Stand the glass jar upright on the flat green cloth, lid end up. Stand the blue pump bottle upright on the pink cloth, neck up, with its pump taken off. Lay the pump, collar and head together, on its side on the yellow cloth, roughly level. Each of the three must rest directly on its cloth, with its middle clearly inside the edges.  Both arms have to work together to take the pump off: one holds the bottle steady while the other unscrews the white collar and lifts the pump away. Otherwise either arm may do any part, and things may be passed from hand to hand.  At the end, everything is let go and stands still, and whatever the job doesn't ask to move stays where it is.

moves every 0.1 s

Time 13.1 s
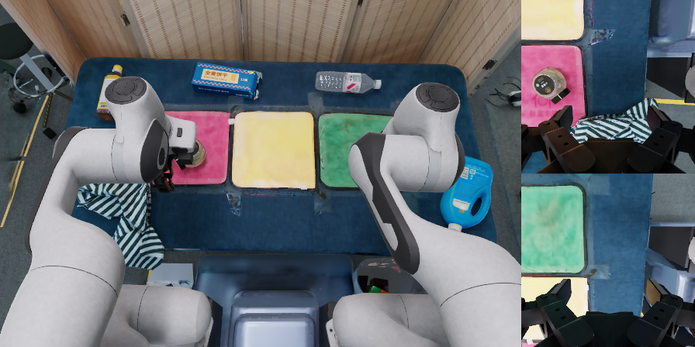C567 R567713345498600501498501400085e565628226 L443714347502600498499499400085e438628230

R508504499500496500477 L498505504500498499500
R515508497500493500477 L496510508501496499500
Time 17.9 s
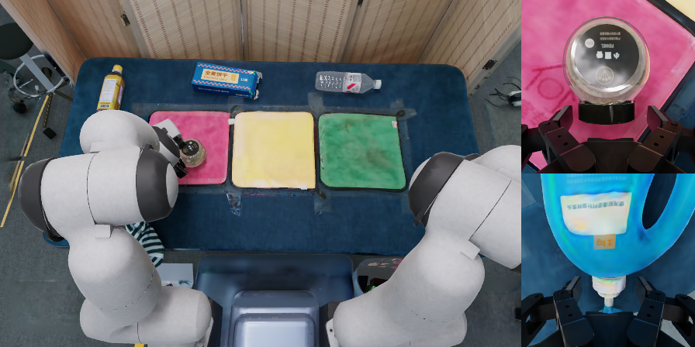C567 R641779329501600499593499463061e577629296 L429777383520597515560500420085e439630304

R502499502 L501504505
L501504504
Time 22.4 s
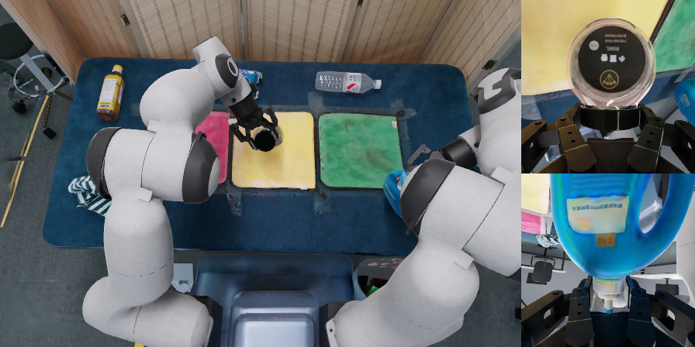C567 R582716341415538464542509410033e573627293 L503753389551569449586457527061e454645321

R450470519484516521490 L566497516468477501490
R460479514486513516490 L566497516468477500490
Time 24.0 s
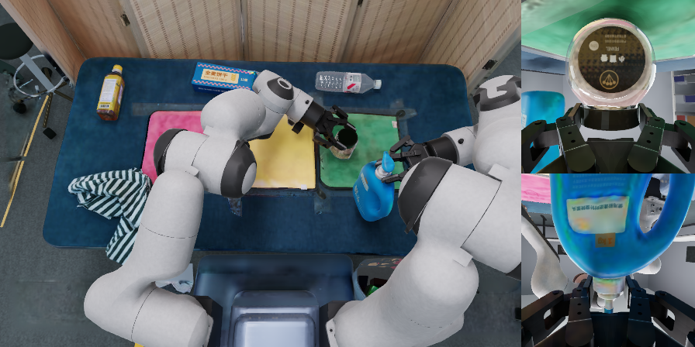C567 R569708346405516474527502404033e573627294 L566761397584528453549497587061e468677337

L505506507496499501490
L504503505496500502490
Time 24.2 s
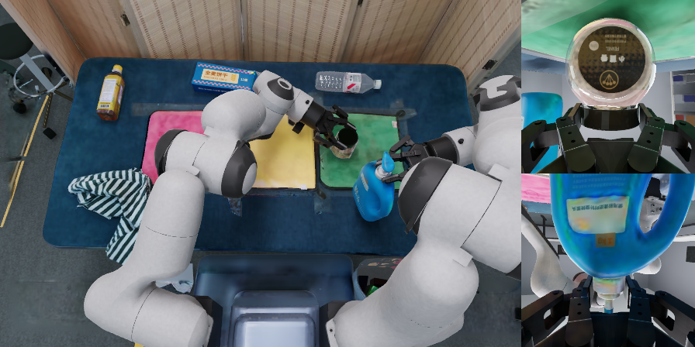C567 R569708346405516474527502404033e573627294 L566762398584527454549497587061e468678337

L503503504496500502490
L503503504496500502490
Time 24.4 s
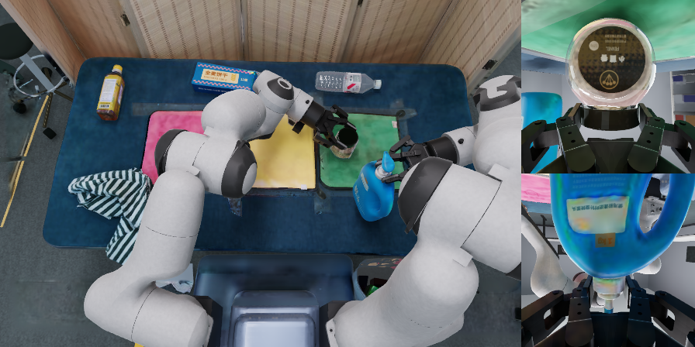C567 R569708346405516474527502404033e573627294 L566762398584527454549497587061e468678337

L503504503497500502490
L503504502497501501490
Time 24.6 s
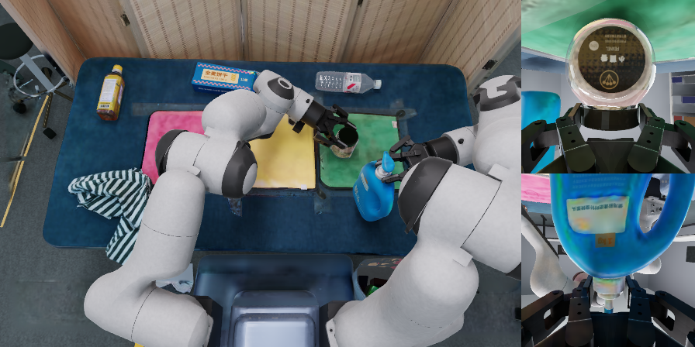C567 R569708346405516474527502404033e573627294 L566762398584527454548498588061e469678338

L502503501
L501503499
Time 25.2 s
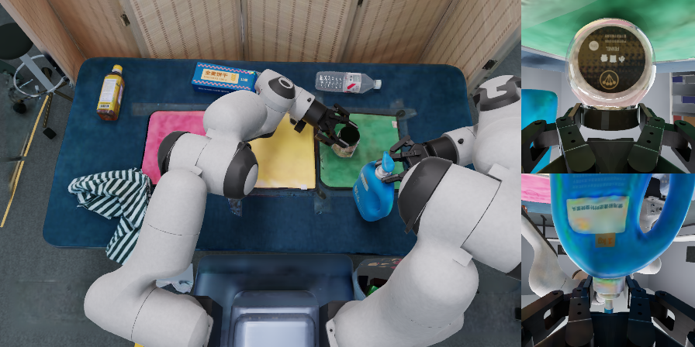C567 R569709346405516474527502404033e573627294 L568762399584526453549500587061e469681338

L497503497
L497503497
L497503498
L498502498
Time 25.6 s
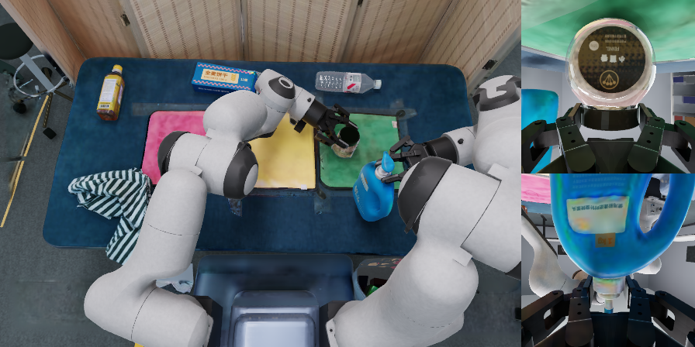C567 R569709346405516474527502404033e573627294 L567762399584526453549500587061e469681338

L498502498
L498502499
L498502499
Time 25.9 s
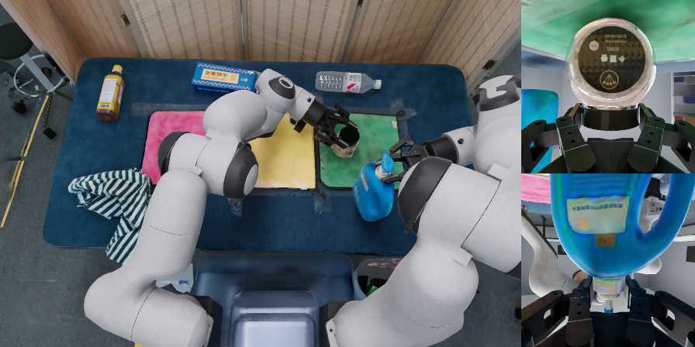C567 R569709346405516474527502404033e573627294 L567762399584526452549500587061e469681338

L498502499501500501524
L498502499501500501524
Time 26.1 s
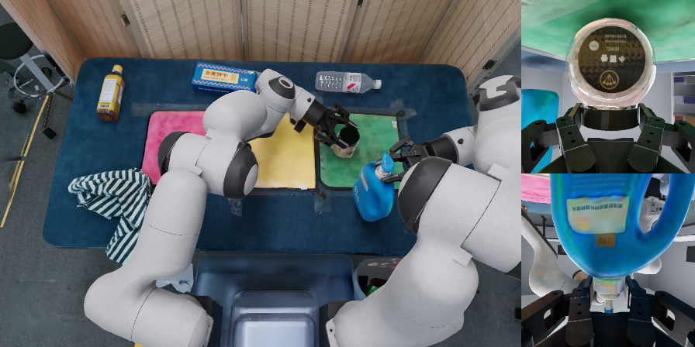C567 R569709346405516474527502404033e573627294 L567762399584527452549500587063e469681338

L498502499501500501524
L499501500500499501519
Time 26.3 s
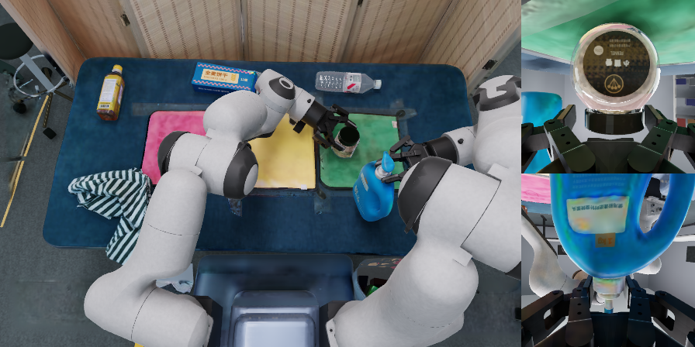C567 R569709346405516474527502404033e573627294 L567764398583528451550501586081e469681338

L493493506500498499507
L486488512
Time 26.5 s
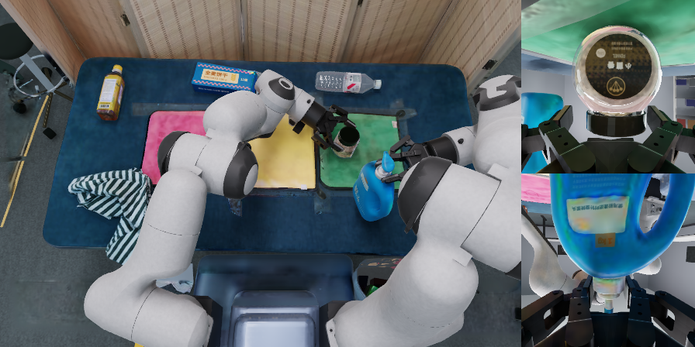C567 R569709346405516474527502404033e573627294 L566764398583528451550501586085e469681338

L463477519
L443467523
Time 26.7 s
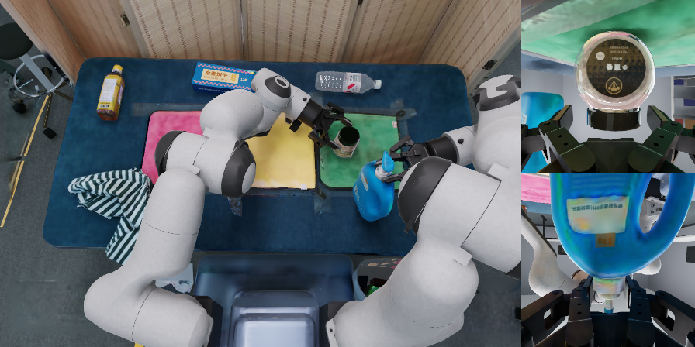C567 R569709346405516474527502404033e573627294 L562763401583528452549501587085e467680339

R492501503500501500490 L430464516500490500500
R492501503 L443469508500489501500
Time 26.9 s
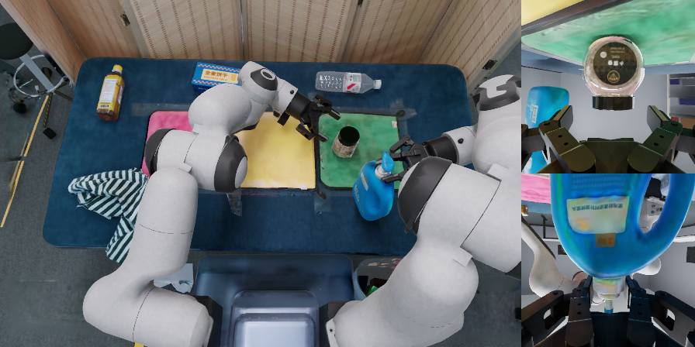C567 R569709346405516474527502404033e573627294 L554760405584528454548501588085e463679339

R485501505500503500490 L442473493500481502500
R464500510499508501490 L438478477500475502500
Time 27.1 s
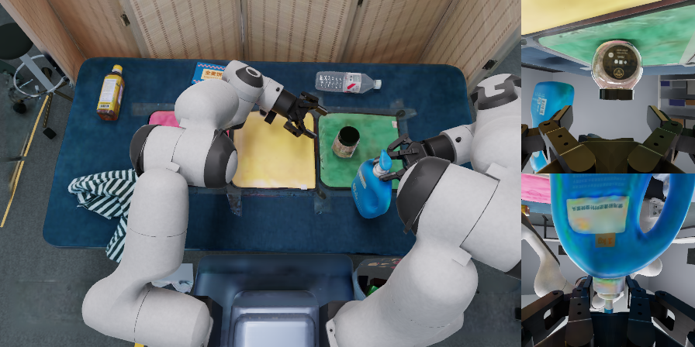C567 R567709348405517475526503403033e572627294 L543757407588529462539502592085e457669337

R444500515499513502490 L428482466501468502500
R424497517498516503490 L415484456500466503500
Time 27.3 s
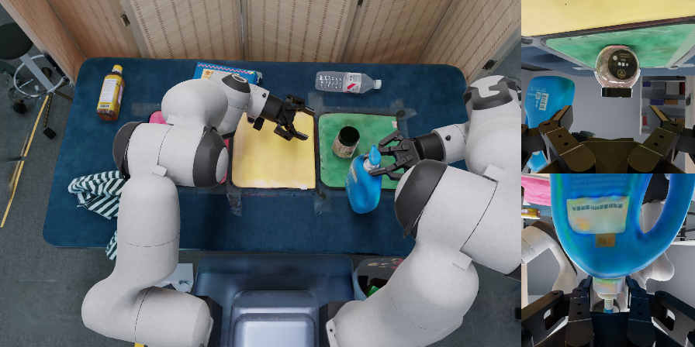C567 R563711352404518480521504402033e572627293 L536756405591529471530503596085e455662334

R413491515498518504490 L406483451500464504500
R409486513499519505490 L404482450500464505500
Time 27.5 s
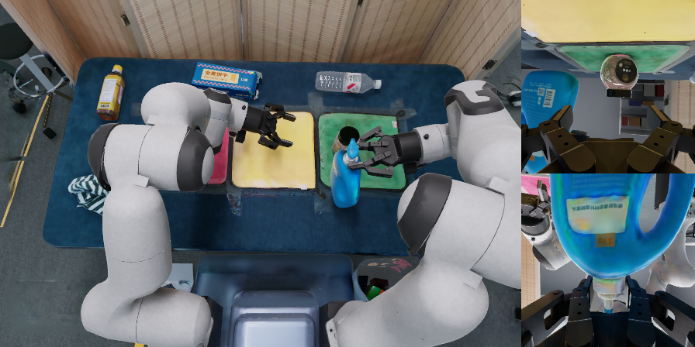C567 R548713358402518490511504401033e572624285 L519756399595531490509504600085e448648325

R410483512499519506490 L405482452501464505500
R413483511499519506490 L407482454501464505500
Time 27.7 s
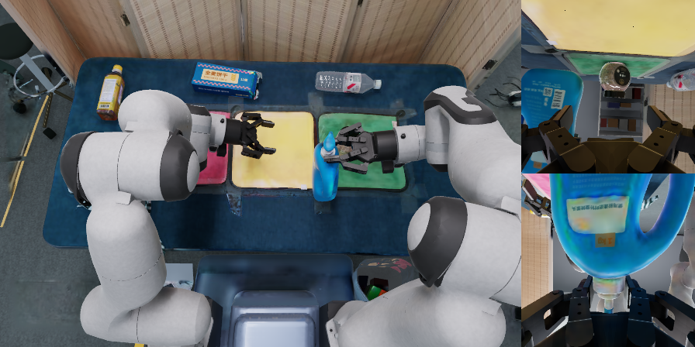C567 R534712363401516500501505400033e574622278 L504755393594534506492505600085e444639316

R416486511498519506490 L409483456501464504500
R417490512498519505490 L410484457501464504500
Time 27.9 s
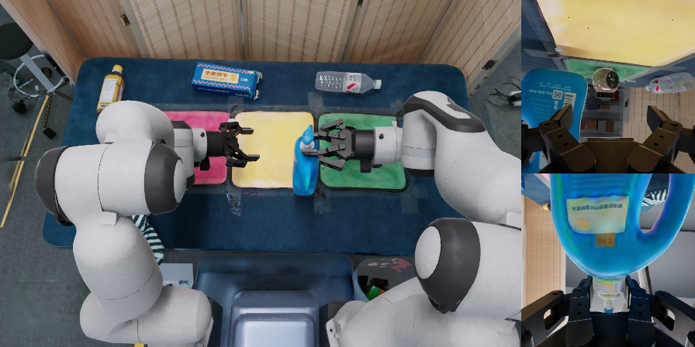C567 R521711367401514510491506401033e574622273 L490754387591536522475505597085e440632307

R418493513498519505490 L410484459501465504500
R419494514498518504490 L409484460501465504500
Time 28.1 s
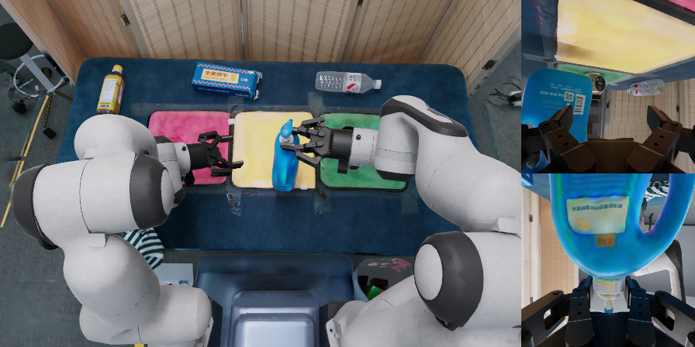C567 R508711371403511521480504402033e573621272 L476754382585538536459505591085e438628299

R420496514499517503490 L409484461502465504500
R421496516500517502490 L409484462502464504500
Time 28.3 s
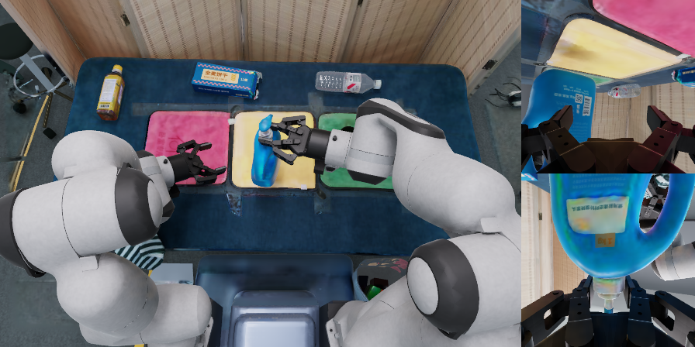C567 R498710374404510528472503404033e571621272 L465753378579540546448504585085e436625292

R423498518500517501490 L409484462502464504500
R423502523500517501490 L422484467502469504500
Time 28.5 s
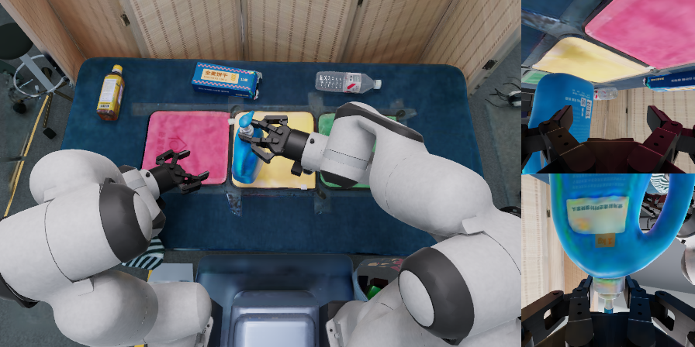C567 R483709376408507539461503408033e567621273 L448752371566543561431503572085e434622282

R421506527500517500490 L435485472503473503500
R422514530500515500490 L453486479503482502500
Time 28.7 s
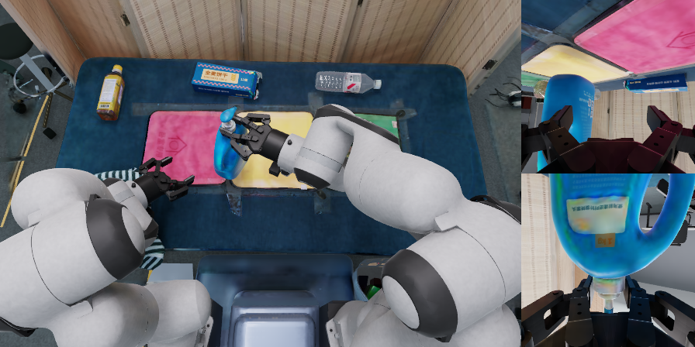C567 R471709380413506548452502412033e560622276 L438751367558543569423502563085e433621275

R423522530500513499490 L465489485503489501500
R437530526500508498490 L479491491502494501500
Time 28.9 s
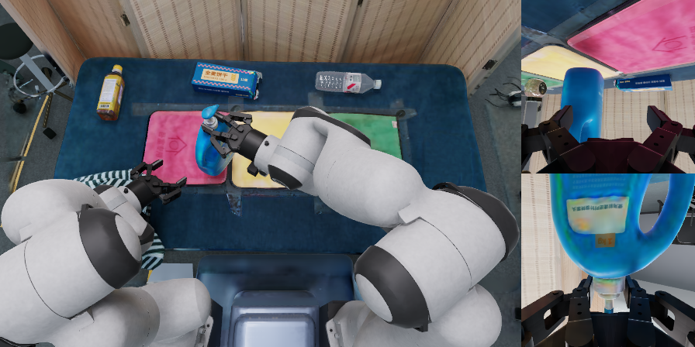C567 R459712383416505554446502416033e551624280 L433750365554543572420502559085e433621271

R451536523500505497490 L488494494502497501500
R470534518500502498490 L499498503
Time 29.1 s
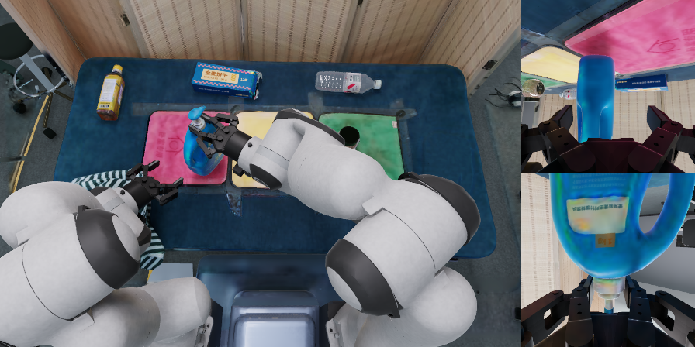C567 R452718386417506555445502417033e543627285 L432750365553543573419501559085e433621271

R483528514e476515522 L506502510
R491518510e488510517 L518511526
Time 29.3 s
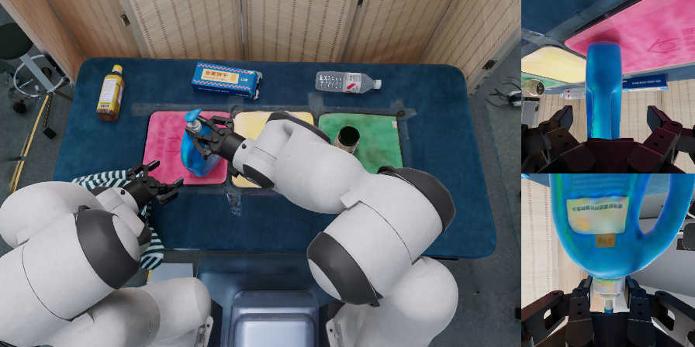C567 R449724388417507555445502417033e538630288 L432749366553542573419501558085e433621271

R496510507 L528520541
R500503505 L531527547
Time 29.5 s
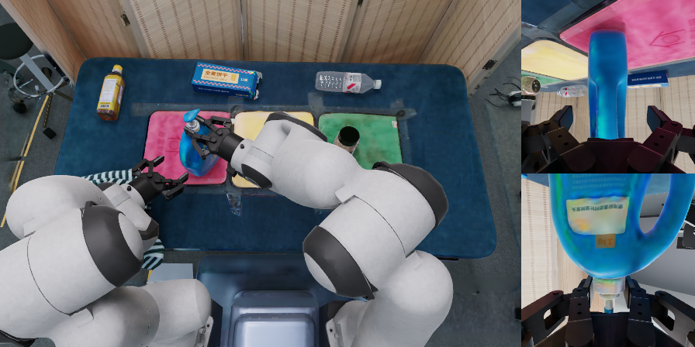C567 R448725389417506555445502417033e537631290 L437750370553541575418500558085e433621275

R502503502 L529533546
R502503501 L520532539
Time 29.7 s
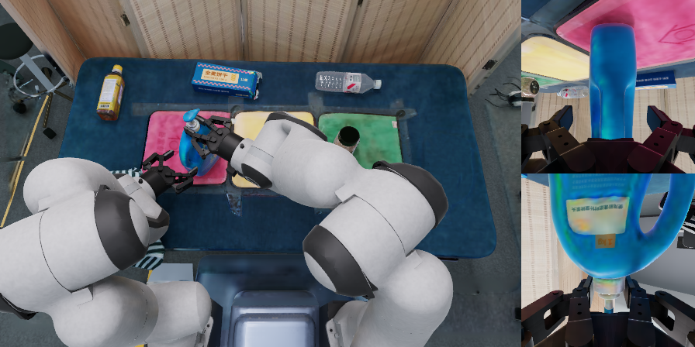C567 R448725389417506555445502417033e537631290 L442753376554541574419500559085e434623282

R502503501 L513527533
R502503501 L505519523
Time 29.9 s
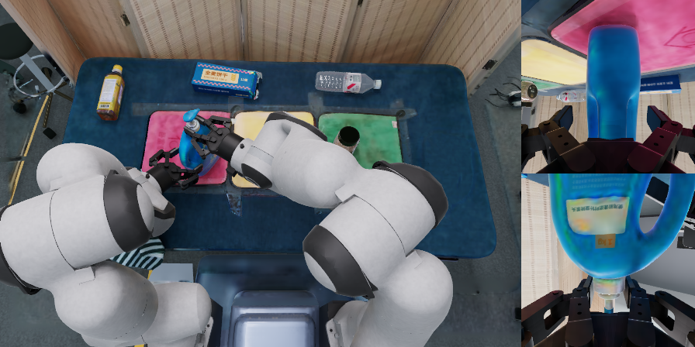C567 R448725389417506555445502417033e537631290 L444757380554542573419501559085e434624288

R502503501 L501511515
R502503501 L499506510
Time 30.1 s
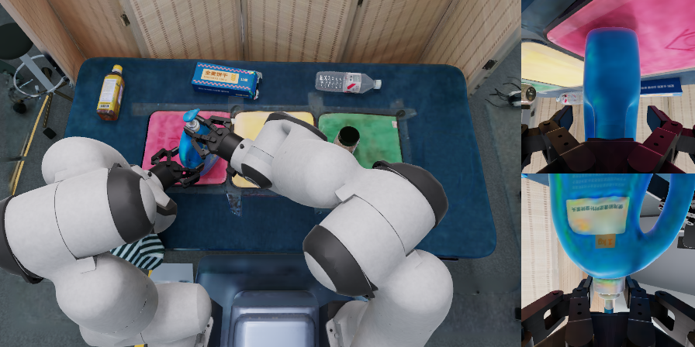C567 R447725389417506556444502417033e538631290 L444759381554543572420501559085e434625291

R502503501 L499502508502497501500
R502503501 L499501507502497501500
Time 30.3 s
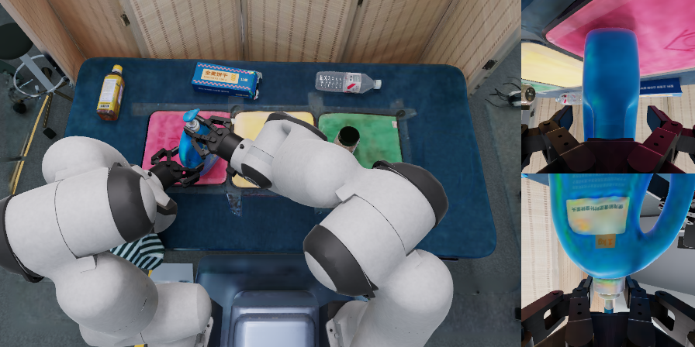C567 R447725389417506556444502417033e538631291 L444759381554543573419501559085e434625291

R502503501 L499501507
R502503501 L500502505
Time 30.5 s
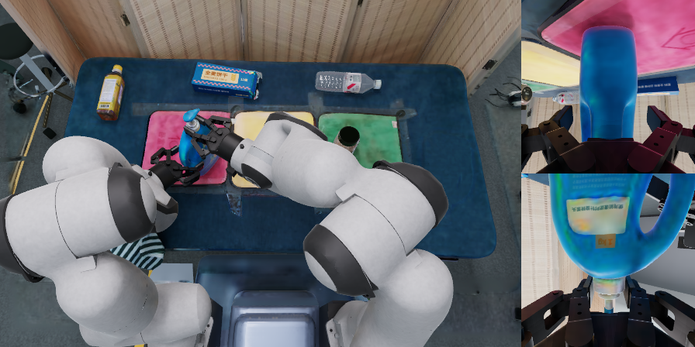C567 R448725389417506556444502417033e538631291 L444758382552542574418500558085e434625292

R502503501 L501503504
R501503500 L501503502
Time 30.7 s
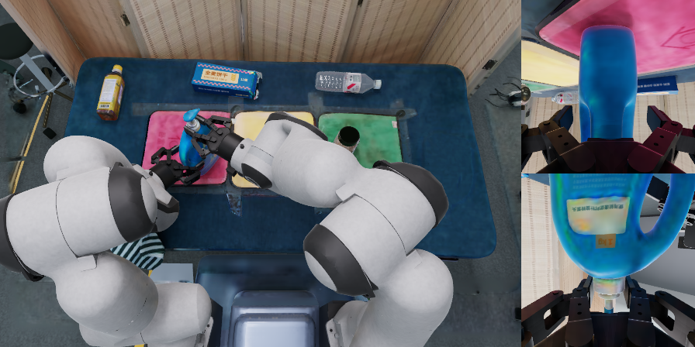C567 R448725389417506556444502417033e538631291 L444759382552542574418499557085e434625292

R501503500 L500502501
R501503500 L500501501
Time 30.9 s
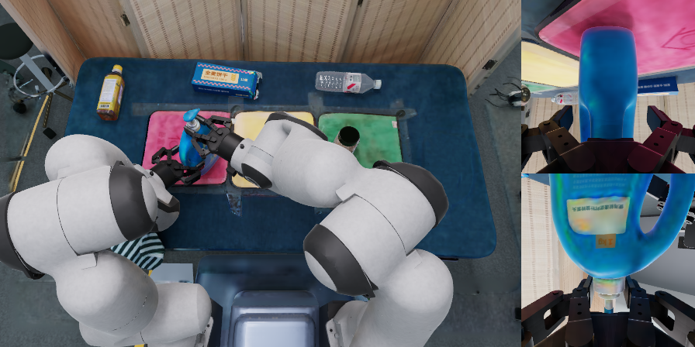C567 R448725389417506556444502417033e538631291 L444759383552542574418499557085e434625293

R501503500
R501503500
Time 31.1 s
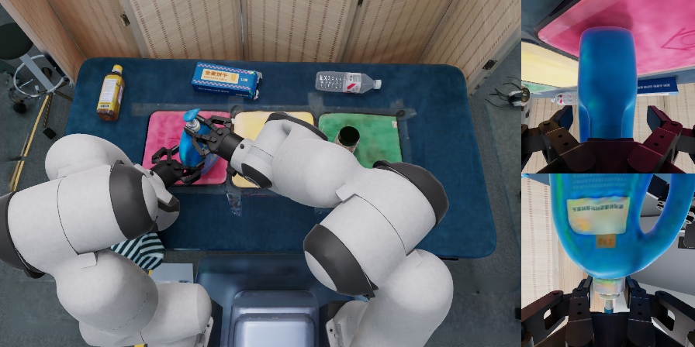C567 R448725389417506556444502417033e538631291 L444759383552542574418499557085e434626293

R501503500
R501503500
R501503500
R501503500 L501499499500500499460
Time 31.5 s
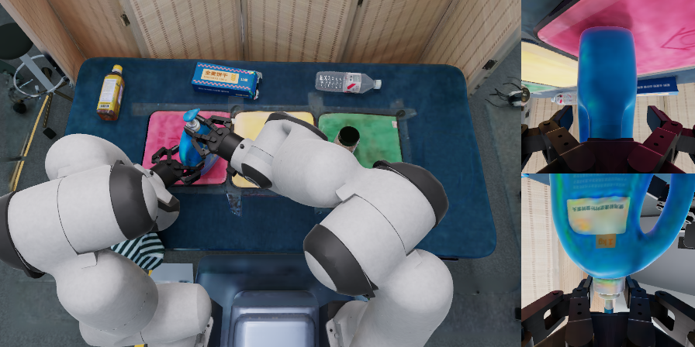C567 R448725389417506556444503417033e538631291 L444759383552542574418499557084e434626293

R501503500 L502499498500500499460
R501503500 L502499497500500499460
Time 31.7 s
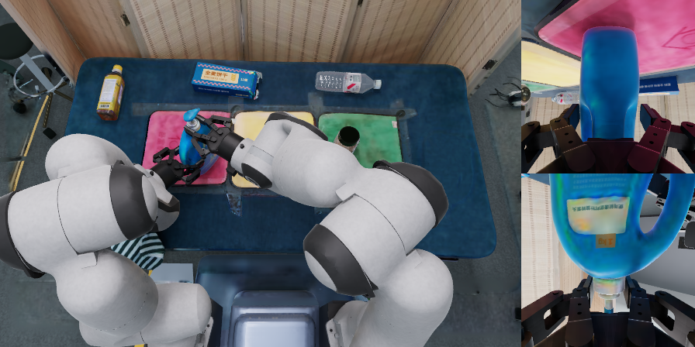C567 R448725389417506556444503417033e538631291 L445759383552542574418500558067e434626293

R501503499 L502500497500500500460
R500503497499496499490 L500500497499500500460
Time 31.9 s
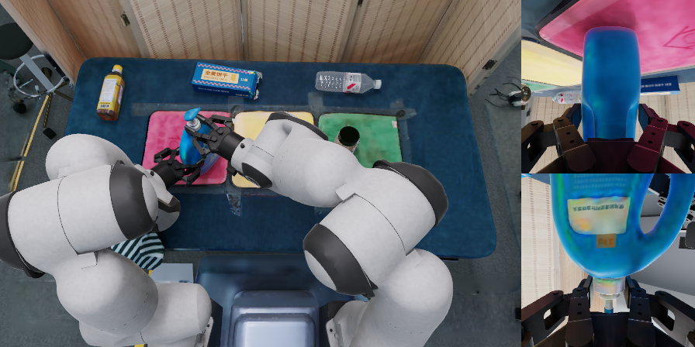C567 R448725390418505556444503417033e538631291 L445759383552542574418500558065e434626293

R499502497499492499490 L500500497499500500460
R499502497499484499490 L500500497499500500460
